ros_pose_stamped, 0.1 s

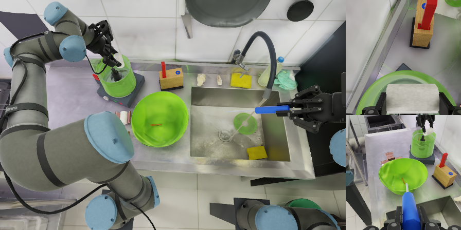R 313 -242 716, 20 76 -62, 96 -26 0, 22. L 632 341 504, 16 -41 -90, -93 -37 0, 65. Camera 62 56 1223, 39 2 -92, 6 -100 0
right_pose: {position: {x: 0.3127, y: -0.2422, z: 0.7163}, orientation: {x: -0.716, y: -0.546, z: -0.345, w: 0.265}}
right_gripper: {position: 0.0220}
left_pose: {position: {x: 0.6321, y: 0.3409, z: 0.5038}, orientation: {x: 0.806, y: -0.548, z: 0.187, w: 0.125}}
left_gripper: {position: 0.0647}

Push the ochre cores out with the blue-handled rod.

right_pose: {position: {x: 0.3127, y: -0.2423, z: 0.7164}, orientation: {x: -0.716, y: -0.546, z: -0.345, w: 0.264}}
right_gripper: {position: 0.0001}
left_pose: {position: {x: 0.6356, y: 0.3504, z: 0.4987}, orientation: {x: 0.809, y: -0.544, z: 0.184, w: 0.124}}
left_gripper: {position: 0.0248}
